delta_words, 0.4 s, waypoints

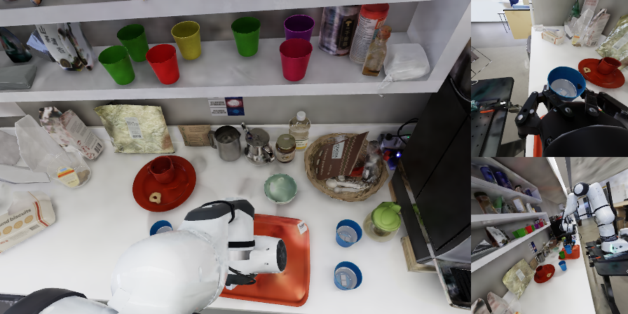R -249 858 272, -83 51 22, 24 -3 97, 68. Camera 1029, -9 82 57, 99 11 0

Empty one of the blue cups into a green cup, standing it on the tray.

R right 104 down 7 away 74 tipnear 2 cw 14 tipleft 1 close 40
